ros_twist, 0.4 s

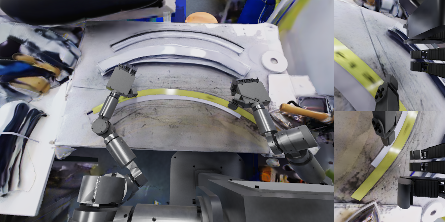R 424 -42 70, -5 10 -99, -89 44 9, 52, tips -59 -61 140, -72 -120 138, -48 -140 138, -6 -90 64. L 517 494 46, 16 18 -97, 97 13 18, 50, tips -58 81 130, -66 138 125, -43 163 129, -11 105 32. Camera 124 260 747, 33 3 -94, 4 -100 -2

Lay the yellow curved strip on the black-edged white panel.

right_twist: {linear: {x: 0.003, y: 0.004, z: -0.009}, angular: {x: 0.00, y: -0.01, z: 0.00}}
right_gripper: {position: 0.056}
right_thumb: {thumb_x: 0.000, thumb_y: 0.000, thumb_z: 0.000}
right_index: {index_x: 0.000, index_y: 0.000, index_z: 0.000}
right_middle: {middle_x: 0.000, middle_y: 0.000, middle_z: 0.000}
right_ring: {ring_x: 0.000, ring_y: 0.000, ring_z: 0.000}
left_twist: {linear: {x: 0.002, y: 0.005, z: 0.003}, angular: {x: 0.02, y: 0.01, z: 0.01}}
left_gripper: {position: 0.052}
left_thumb: {thumb_x: 0.000, thumb_y: 0.000, thumb_z: 0.000}
left_index: {index_x: 0.000, index_y: 0.000, index_z: 0.000}
left_middle: {middle_x: 0.000, middle_y: 0.000, middle_z: 0.000}
left_ring: {ring_x: 0.000, ring_y: 0.000, ring_z: 0.000}
